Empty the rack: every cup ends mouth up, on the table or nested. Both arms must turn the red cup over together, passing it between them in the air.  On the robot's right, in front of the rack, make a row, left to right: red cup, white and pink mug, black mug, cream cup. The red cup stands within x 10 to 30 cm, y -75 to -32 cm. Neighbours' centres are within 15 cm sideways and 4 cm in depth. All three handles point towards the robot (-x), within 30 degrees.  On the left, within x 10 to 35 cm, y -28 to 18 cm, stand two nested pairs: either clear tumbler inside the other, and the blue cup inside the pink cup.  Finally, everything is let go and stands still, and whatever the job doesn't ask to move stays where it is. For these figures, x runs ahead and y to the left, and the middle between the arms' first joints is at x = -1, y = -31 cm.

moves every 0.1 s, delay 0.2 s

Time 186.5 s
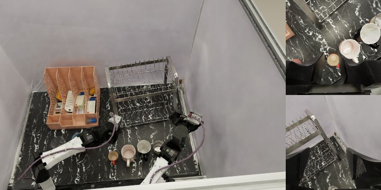C555 R554750398534498594590532469089 L459800389535570563588498453033

L449500500500489504500
L449501500500489504500
L449502499499489504500
L449504499499489505500
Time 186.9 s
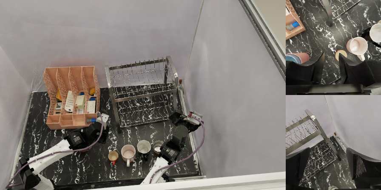C555 R554750398534498594590532469089 L445795389531567568592498460033

L449504498498490505500
L449506498498490506500
L449507497498490506500
L450507496498490506500
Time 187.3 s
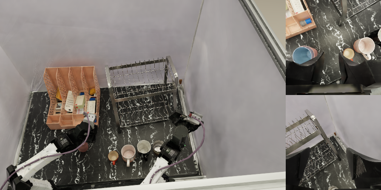C555 R554750398534498594590532469089 L431791388526563573595496469033

L450508496498491506500
L450507496498491507500
L450508496497491507500
L452508495497492507500
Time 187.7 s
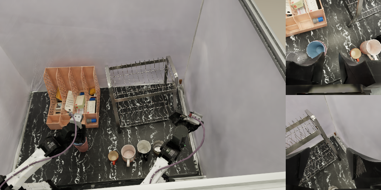C555 R554750398534498594590532469089 L416787387520560577598495479033

L453509495496493507500
L455509494496493507500
L470512496495497506500
L475513496494498506500
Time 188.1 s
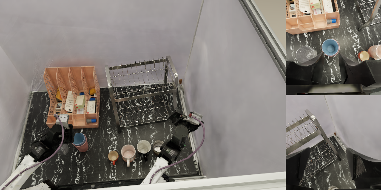C555 R554750398534498594590532469089 L400783386511556582599495490033

L479514497493498506500
L477514498493497505500
L482514498493498505500
L486514498494499504500
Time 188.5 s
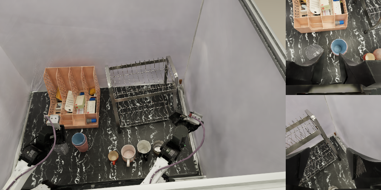C555 R554750398534498594590532469089 L391781384506554584600496496033

L489515499493500504500
L490516500493500504500
L490515500493500504500
L492515500493500504500
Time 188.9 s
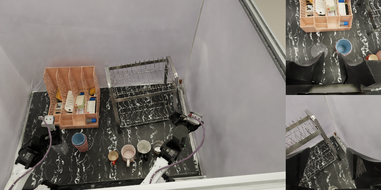C555 R554750398534498594590532469089 L386780383503553585600496499033

L492515500493500504500
L492515501493500504500
L493516502492500504500
L496517502492501503500
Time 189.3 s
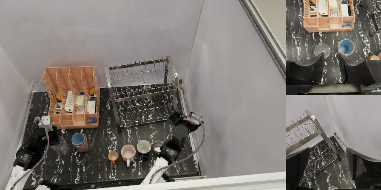C555 R554750398534498594590532469089 L383779382501552586600497501033

L499517502492501503500
L501516502492502503500
L501516503492501503500
L501516503492501503500
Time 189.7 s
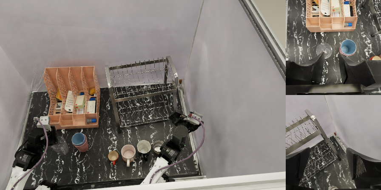C555 R554750398534498594590532469089 L381779382499552586600497502033

L501514503493501502500
L501511502494501502500
L500507501497500501500
L500502500
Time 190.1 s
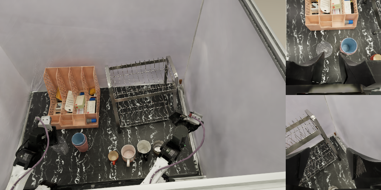C555 R554750398533498594590532469089 L382782382500555583600499501033

hold
L499497500
L499497499
L499497500
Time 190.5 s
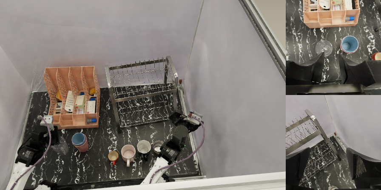C555 R554750398533498594590532469089 L382784383500558581600500501033

L500498500
hold
hold
hold
hold
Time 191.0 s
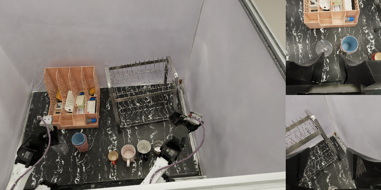C555 R554750398533498594590532469089 L382783383500558582600500501033

hold
hold
hold
hold
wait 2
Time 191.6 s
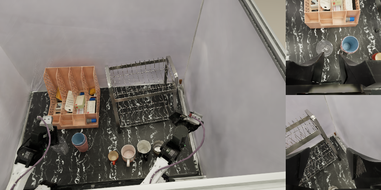C555 R554750398533498594590532469089 L381783383499558582600500501033

hold
hold
hold
hold
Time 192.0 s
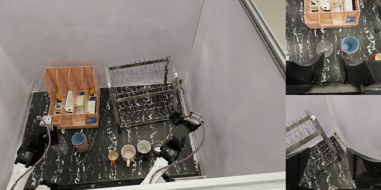C555 R554750398533498594590532469089 L382783383499557582600500501033

done
